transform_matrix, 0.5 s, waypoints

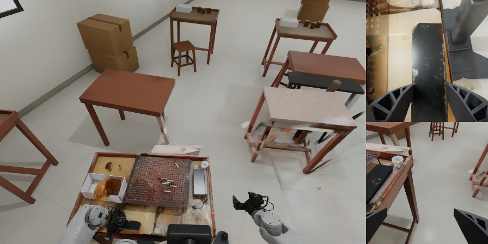R 359 -304 157, 78 23 -58, 26 -96 -3, 89. L 216 341 53, 10 -35 -93, -99 9 -14, 49. Camera -64 22 1205, 68 2 -74, 4 -100 2
right matrix: 0.565 0.261 0.783 0.359 0.129 -0.965 0.229 -0.304 0.815 -0.028 -0.578 0.157; gripper: 0.089
left matrix: -0.128 -0.987 0.099 0.216 -0.931 0.085 -0.354 0.341 0.341 -0.137 -0.930 0.053; gripper: 0.049

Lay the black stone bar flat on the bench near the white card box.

left matrix: -0.128 -0.987 0.102 0.223 -0.932 0.085 -0.352 0.508 0.339 -0.140 -0.930 0.047; gripper: 0.005
